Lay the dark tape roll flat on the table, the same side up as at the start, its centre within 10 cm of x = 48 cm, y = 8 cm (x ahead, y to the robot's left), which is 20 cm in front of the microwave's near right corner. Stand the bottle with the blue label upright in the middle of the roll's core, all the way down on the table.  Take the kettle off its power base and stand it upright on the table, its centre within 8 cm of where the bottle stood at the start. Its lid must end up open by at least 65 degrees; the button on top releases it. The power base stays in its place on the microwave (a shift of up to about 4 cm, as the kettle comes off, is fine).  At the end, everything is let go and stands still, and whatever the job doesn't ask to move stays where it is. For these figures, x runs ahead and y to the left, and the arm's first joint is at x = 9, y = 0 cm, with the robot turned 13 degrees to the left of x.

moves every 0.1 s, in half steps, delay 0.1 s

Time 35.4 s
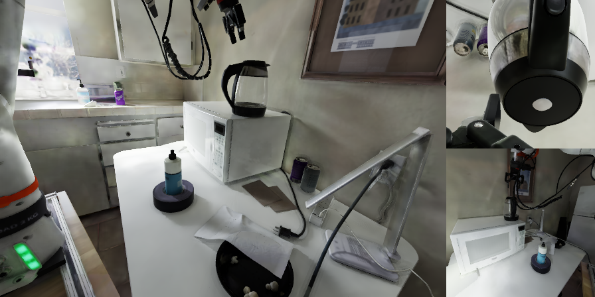C521 R516466454539591511472500596088e421449358

R498500496
R498500496
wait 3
R488530497499502508495
R480560496495504516495
R478594498494506523491
R478614500496508524495
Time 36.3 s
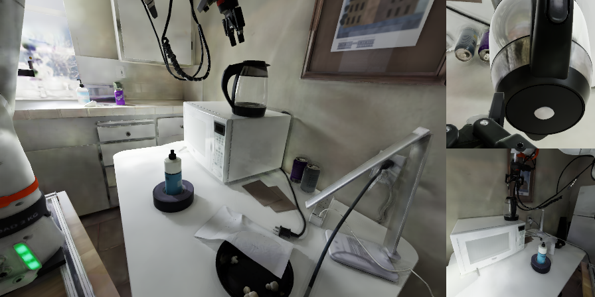C521 R514472453535593509472502596082e421449358

R490618505498508520495
R505616510501506514500
R513600515505504508500
R517586517506504503500
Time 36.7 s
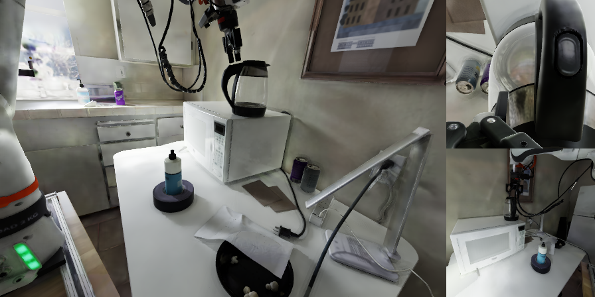C521 R514488452527596505473503596076e422450357

R513564515506504501500
R509550513506504501500
R507536511506506501500
R507528511506506501500
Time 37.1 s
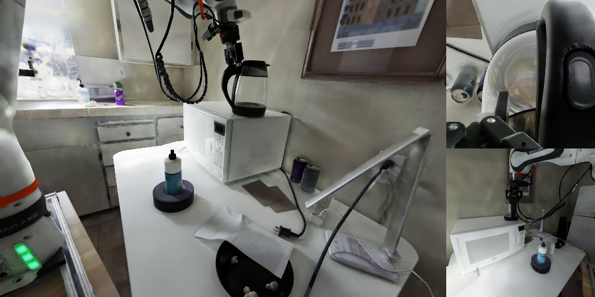C521 R515496453527596505473503596076e423450357

R505518512506506501500
R505512512506504501500
R505508512506504501500
R505508512506504499500
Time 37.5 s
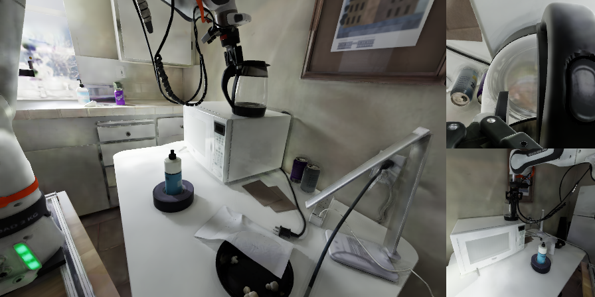C521 R516498453527596504474503596076e423450357

R505508512506504499500
R505508512506504501500
R503506508506504501460
R503504506504502502460
R502502504502502500460
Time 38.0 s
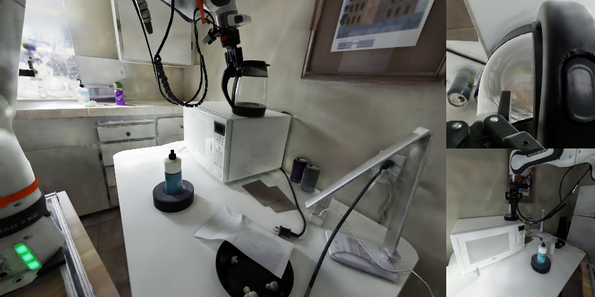C521 R516498454527596506475500597063e423450357

R500502504500502500460
R500500502500500500460
R502500500500500498460
R504502500500500500461
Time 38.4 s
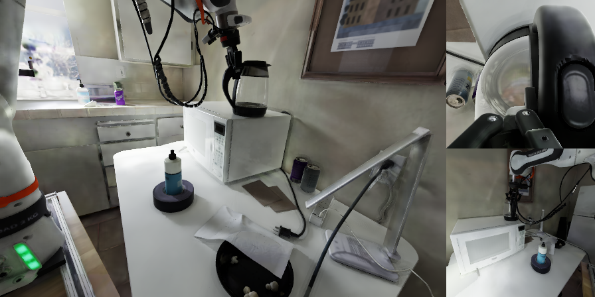C521 R516499454526596507475500597039e423450357

R504502500500500500461
R502502500500500500461
R502502500
R504500500
R502500500
R502500500
R502502500
R502500500
R502500500
R502500500
R502476500
R502452500
R502426500
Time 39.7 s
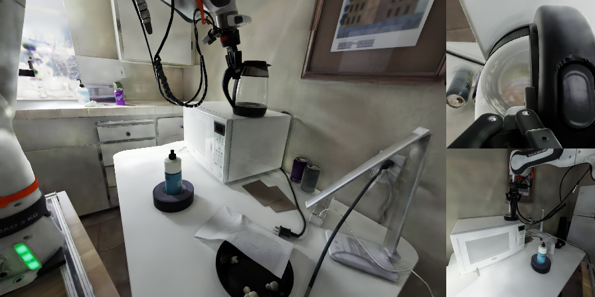C521 R516498454526596507476500597039e423450357

R500402500
R479388508500496498490
R459380516502490496490
R414398525503484494490
